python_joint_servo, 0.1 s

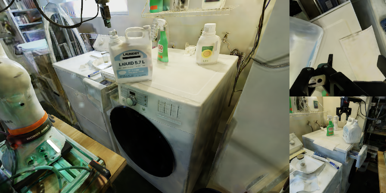R joints 0 -1 11 -102 -1 104 43, 560 107 338, 3 0 -100, 53 85 2, 76. Camera -62 -591 413, 67 52 -53, 57 -82 -8
arm.servo_j([0.004, -0.009, 0.186, -1.777, -0.014, 1.808, 0.743])
arm.gripper.move(0.076)

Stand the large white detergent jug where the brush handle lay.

arm.servo_j([-0.052, -0.048, 0.128, -1.684, -0.012, 1.648, 0.738])
arm.gripper.move(0.075)
